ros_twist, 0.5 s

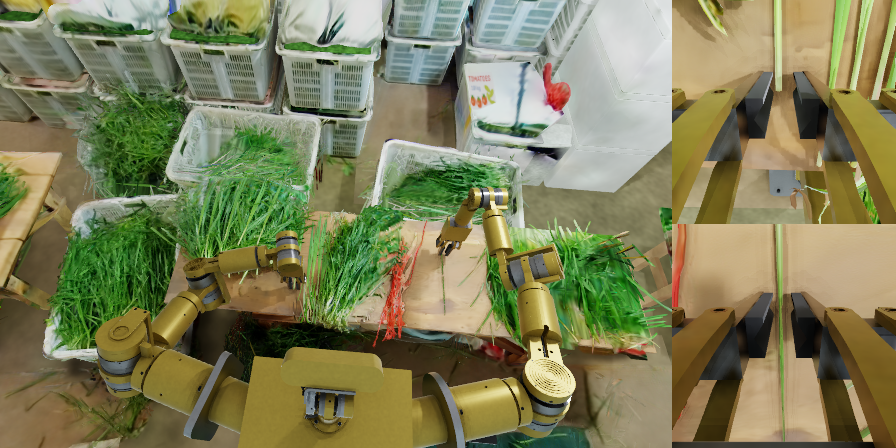R 597 -396 30, 0 -1 -100, -2 -100 1, 15. L 410 162 24, 1 0 -100, 2 -100 0, 16. Camera -128 2 1420, 50 2 -86, 8 -100 3

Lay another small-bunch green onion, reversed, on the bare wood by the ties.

right_twist: {linear: {x: 0.000, y: 0.000, z: 0.000}, angular: {x: 0.00, y: 0.00, z: 0.00}}
right_gripper: {position: 0.016}
left_twist: {linear: {x: 0.003, y: 0.007, z: -0.004}, angular: {x: 0.00, y: 0.00, z: 0.00}}
left_gripper: {position: 0.017}
